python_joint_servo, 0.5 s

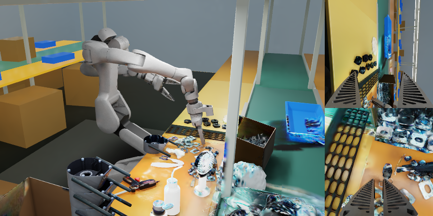R joints 9 -19 -120 -63 141 -45 -32, 631 -88 28, 25 6 -97, 25 -97 1, 22. L joints 153 -18 -14 -163 -97 21 25, 362 263 192, 93 1 -38, 38 -1 93, 119. Camera 955 -1670 813, -32 88 -34, 94 34 0
right.servo_j([0.163, -0.340, -2.092, -1.096, 2.463, -0.785, -0.561])
right.gripper.move(0.022)
left.servo_j([2.664, -0.319, -0.244, -2.839, -1.693, 0.372, 0.445])
left.gripper.move(0.119)

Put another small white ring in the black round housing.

right.servo_j([0.158, -0.335, -2.092, -1.089, 2.459, -0.786, -0.556])
